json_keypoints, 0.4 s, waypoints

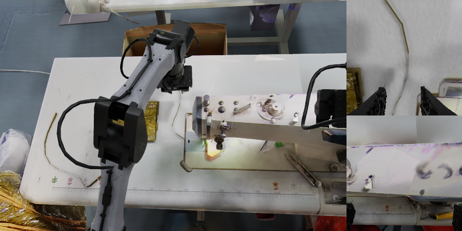R 272 -278 314, 45 -1 -89, -3 -100 -1, 94. L 460 78 70, 8 1 -100, 4 -100 -1, 34. Camera 0 -6 864, 42 10 -90, 5 -99 -9
{"right": {"points": [217.8, -277.7, 420.8, 274.0, -221.4, 314.4, 270.8, -335.3, 313.4]}, "left": {"points": [450.2, 77.4, 190.1, 460.6, 51.3, 70.3, 458.6, 105.4, 70.6]}}

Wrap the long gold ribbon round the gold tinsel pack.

{"right": {"points": [217.7, -277.7, 420.8, 273.9, -221.3, 314.5, 270.6, -335.3, 313.5]}, "left": {"points": [464.2, 74.4, 134.5, 463.7, 48.3, 14.2, 462.9, 102.6, 14.7]}}
